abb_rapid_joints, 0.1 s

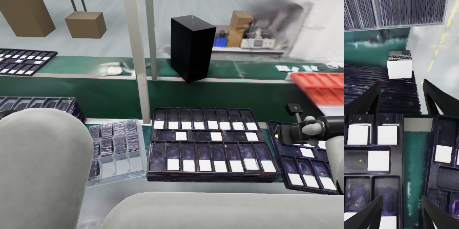R joints 16 34 25 -127 23 76 -17, 469 -382 115, 53 0 -85, 0 -100 0, 47. L joints -8 86 -32 -106 -10 18 -52, 373 459 58, -1 7 -100, -98 -19 -1, 51. Torso joints 720. Base. Camera 62 56 656, 69 -1 -73, 1 -100 2
T_ROB_R: MoveAbsJ [16.0,34.4,24.9,-126.8,22.6,76.3,-16.7], vmax, fine, tool0;
T_ROB_R: g_MoveTo 47.1;
T_ROB_L: MoveAbsJ [-8.4,85.9,-31.8,-105.9,-9.5,17.7,-51.9], vmax, fine, tool0;
T_ROB_L: g_MoveTo 51.4;
Set_torso [720.0];
Set_base [0.0,0.0,0.0];

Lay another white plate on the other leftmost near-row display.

T_ROB_R: g_MoveTo 48.0;
T_ROB_L: MoveAbsJ [-7.8,84.8,-30.8,-103.1,-9.9,15.7,-51.9], vmax, fine, tool0;
T_ROB_L: g_MoveTo 52.5;
